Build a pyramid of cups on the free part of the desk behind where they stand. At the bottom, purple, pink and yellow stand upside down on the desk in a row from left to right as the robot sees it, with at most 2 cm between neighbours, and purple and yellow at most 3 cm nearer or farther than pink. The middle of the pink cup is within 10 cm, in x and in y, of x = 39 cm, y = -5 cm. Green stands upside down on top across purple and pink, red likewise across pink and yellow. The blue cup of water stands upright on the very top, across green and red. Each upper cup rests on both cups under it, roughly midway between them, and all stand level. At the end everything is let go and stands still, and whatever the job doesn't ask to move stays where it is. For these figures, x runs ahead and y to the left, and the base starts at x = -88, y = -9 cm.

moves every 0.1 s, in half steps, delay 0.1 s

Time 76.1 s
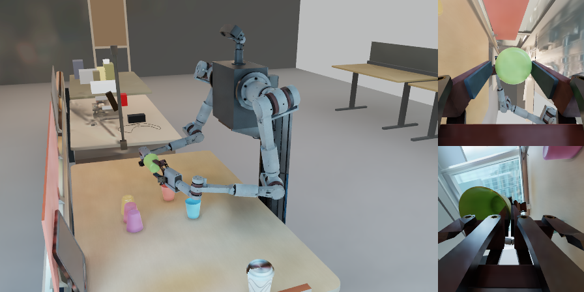C521 R422695677534496406518598502003e468694798 L423689669435492575503400491063e563696622 E500550

L502500501500500500460
R501498498500500500526 L500500500500500500460
R500498500500500500526 L499500502500500500460
R500498504500500500520 L501500492
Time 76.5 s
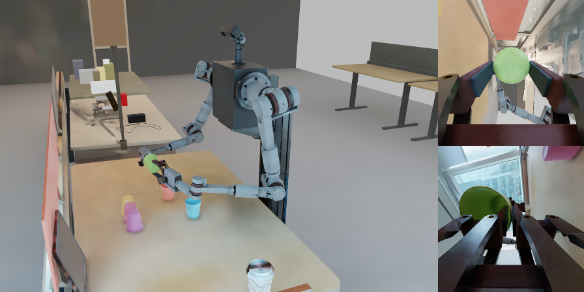C521 R421695677534496406518598502015e468694798 L423689669434491575503400491057e563696619 E500550

R498500506 L506500485e507500477
R495500513 L503502482493502502490e501500466
R491500522 L502506479487504501490
R490502526 L492506477478508500490
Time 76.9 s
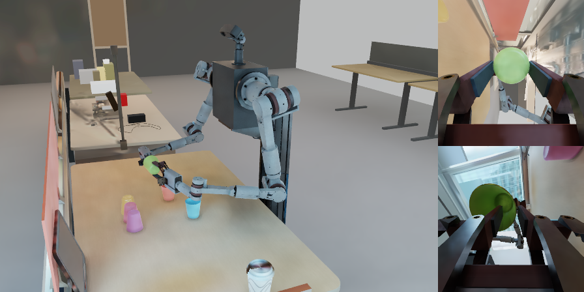C521 R421695678534496406518598502027e468693799 L423689666435493575503400494057e562696615 E500550

R490502526 L486508480470510499490
R489502528 L482506480465512501490
R490500526 L482508480465512501490
R492506525505500504500 L480504479464512503490
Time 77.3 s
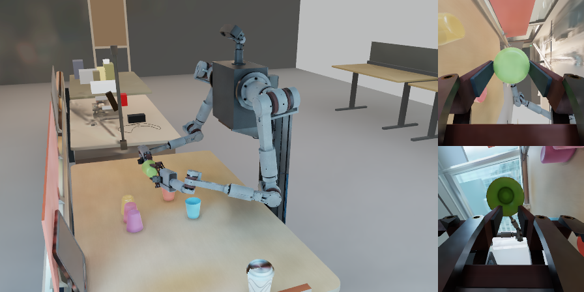C521 R419695684534496406518598502027e467693802 L421692661441511580503401516057e555695603 E500550

R497510525510500506500 L479506481465512501490
R505514521520500508500 L479506481465512501490
R511518517528500511500 L482504480465512501490
R513520516529500514500 L480504479465512501490
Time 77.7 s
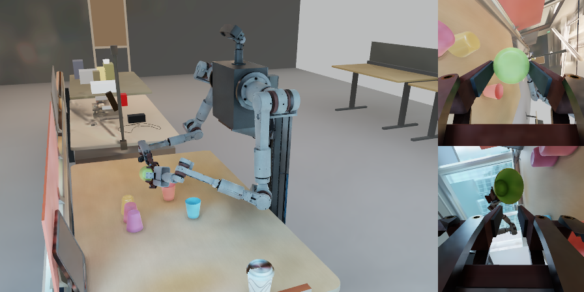C521 R419697688534508406514598513027e466692808 L417694657448532579507409541057e543692591 E500550

R513520516529500514500 L479504481464514503490
R513520516530500512500 L479504481465514501490
R513520516530500512500 L480506479465512501490
R512520518531498514500 L480504479465512501490
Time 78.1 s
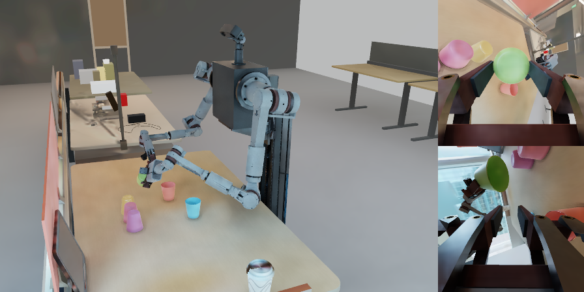C521 R422702691533528410507594532027e465690815 L414695654455549574512421560057e531687583 E500550

R511518517529498514500 L479504481465512501490
R509518514529500514500 L479504481465512501490
R511520515531500514500 L481504482467512502490
R511518515529500514500 L479506481467512502490
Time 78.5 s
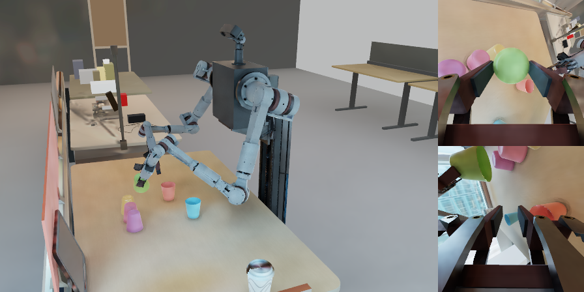C521 R425707695528554421497583556027e460687820 L410697649461569561519442579057e517679577 E500550

R511518515529500514500 L481506482467512502490
R511518515529498514500 L482504485470512501490
R509514514527498513500 L484502485472510500490
R508512512525500512500 L486502486476508501490
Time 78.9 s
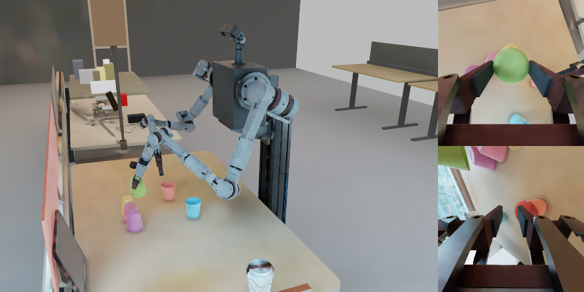C521 R427712699523573435490568573027e453685819 L406699644465582545526462589057e506672575 E500550

R509514510523500511500 L485502488478508502490
R510512508520498508500 L487504489480508501490
R507510509520498508500 L488502491480508501490
R506508507518500509500 L490502492483506500490
